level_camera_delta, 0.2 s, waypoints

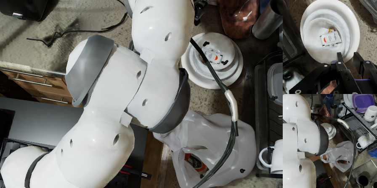R 174 861 513, 35 88 -32, -65 47 59, 26. Camera 1036, 0 96 28, 100 0 0

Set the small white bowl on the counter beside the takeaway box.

R522528506500506504501
